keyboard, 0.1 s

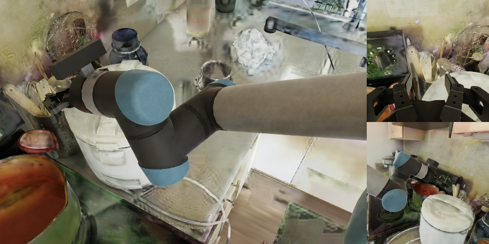R -244 434 464, -69 47 55, 63 0 78, 54. Camera 905, 0 75 66, 100 0 0

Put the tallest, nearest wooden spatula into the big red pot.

> a7 f5 w5
